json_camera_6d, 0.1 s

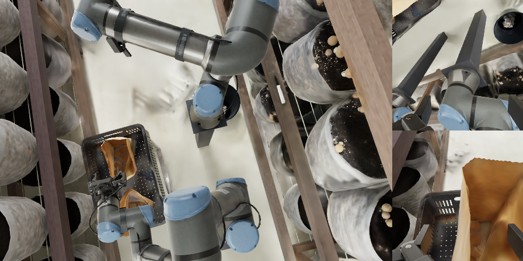R -375 173 1163, -27 -57 78, 96 -25 15, 87. L -217 -298 974, 35 49 80, 32 -86 39, 87. Camera 2192, 0 -18 -98
{"right": {"position": [-0.375, 0.173, 1.163], "rotation": [-0.109, -0.782, -0.613, 0.957, -0.250, 0.149], "gripper": 0.087}, "left": {"position": [-0.217, -0.298, 0.974], "rotation": [-0.880, -0.125, 0.459, 0.324, -0.864, 0.386], "gripper": 0.087}}

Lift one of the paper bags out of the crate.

{"right": {"position": [-0.375, 0.173, 1.163], "rotation": [-0.110, -0.782, -0.614, 0.957, -0.251, 0.148], "gripper": 0.084}, "left": {"position": [-0.217, -0.298, 0.974], "rotation": [-0.880, -0.125, 0.459, 0.324, -0.864, 0.386], "gripper": 0.084}}
